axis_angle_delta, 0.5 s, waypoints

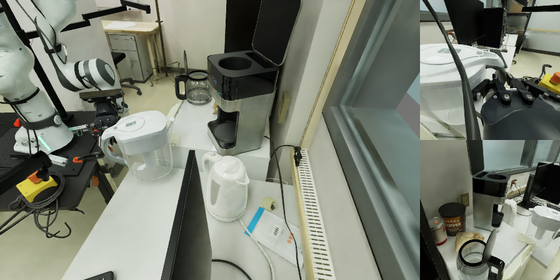R 298 -139 122, 18 -92 -34, -98 -20 1, 26. Camera 669 -717 645, 1 75 -66, 100 -1 0

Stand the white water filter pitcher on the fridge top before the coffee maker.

position: 1.0 1.1 11.7; rotation: -0.69 -0.72 0.01 1.1; gripper: 0.0
